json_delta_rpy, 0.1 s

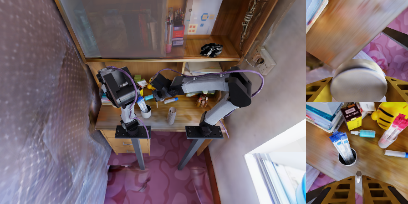R 191 70 303, 55 31 -78, 47 -88 -3, 4. L 169 327 241, -2 0 -100, -72 -69 1, 57. Camera -364 90 965, 60 0 -80, 1 -100 0

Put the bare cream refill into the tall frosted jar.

{"right": {"position": {"x": -6.8, "y": -10.8, "z": 2.0}, "rotation": {"roll": 0.2, "pitch": -1.0, "yaw": -1.9}, "grip": 0.00}, "left": {"grip": 0.53}}
